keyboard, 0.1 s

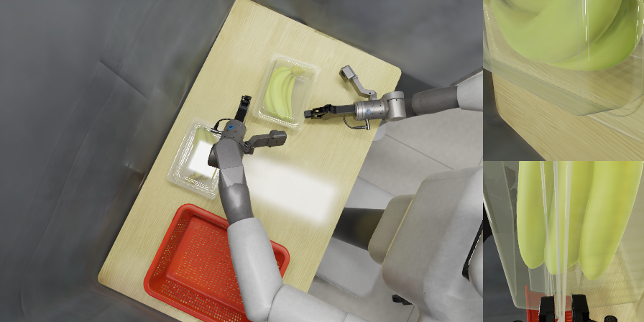R 203 1036 264, -99 10 -6, 10 99 0, 12. L 25 1000 300, 24 61 76, -18 79 -58, 0. Camera 1104, 1 99 12, 100 -1 0

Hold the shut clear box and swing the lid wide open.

R> x12 L> a1 f4 w1
